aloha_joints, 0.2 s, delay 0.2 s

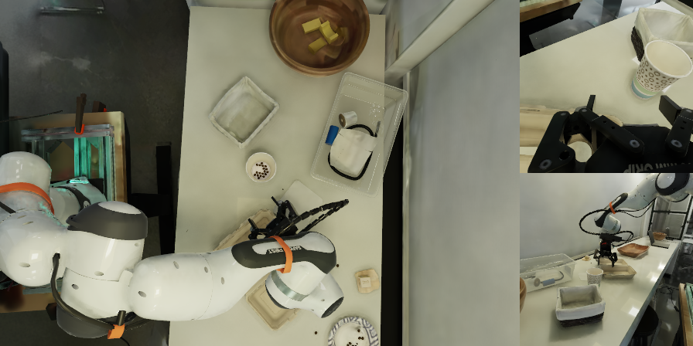R joints -23 46 6 -88 26 91 18, 535 -32 104, -43 66 -62, 76 63 15, 88. Camera 528 -14 1133, 1 8 -100, 100 -6 0
[-0.401, 0.797, 0.110, -1.531, 0.451, 1.587, 0.310, 1.00]

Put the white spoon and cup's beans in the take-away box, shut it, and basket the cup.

[-0.454, 0.656, 0.111, -1.818, 0.719, 1.768, 0.445, 1.00]
